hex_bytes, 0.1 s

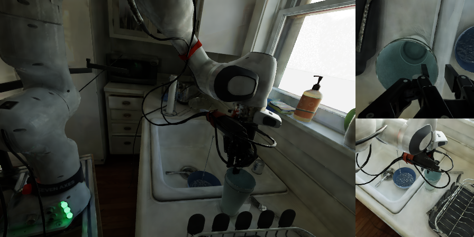R 226 342 401, 2 99 -12, -29 12 95, 30. Camera 490, 5 42 90, 99 -12 0

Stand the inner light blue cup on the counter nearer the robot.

800800800800800800A73
